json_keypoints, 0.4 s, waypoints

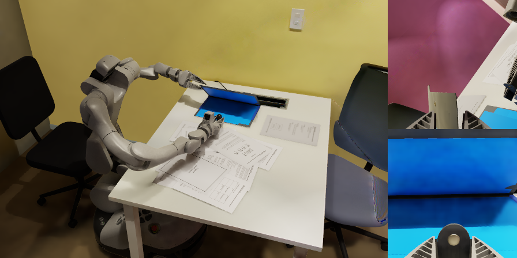R 463 306 37, 9 98 -19, 100 -9 0, 32. L 316 439 150, 93 -36 0, -23 -59 -77, 25. Camera 932 -1404 1175, -28 78 -56, 94 34 0
{"right": {"points": [452.6, 188.8, 60.1, 437.4, 308.5, 37.0, 489.2, 303.8, 37.2]}, "left": {"points": [204.0, 481.6, 150.4, 310.8, 425.1, 132.6, 321.2, 452.0, 167.7]}}

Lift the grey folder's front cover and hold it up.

{"right": {"points": [452.7, 188.8, 60.1, 441.3, 308.1, 37.1, 485.5, 304.1, 37.2]}, "left": {"points": [205.1, 496.0, 157.6, 311.4, 437.7, 142.5, 322.7, 468.0, 175.2]}}
